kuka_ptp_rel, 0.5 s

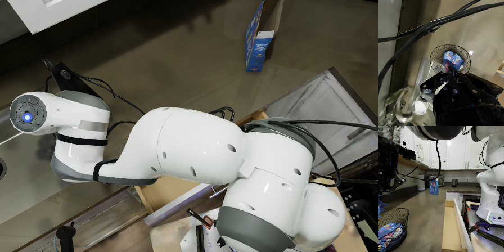R joints 32 7 17 -114 -27 135 -56, 475 448 206, 41 0 -91, -77 -54 -34, 10. Camera 33 228 1068, 34 -10 -94, -28 -96 0

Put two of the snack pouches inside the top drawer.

PTP_REL {A1 1.23, A2 -6.64, A3 0.07, A4 -7.72, A5 -0.71, A6 -2.61, A7 21.26}
GRIP(0.1)
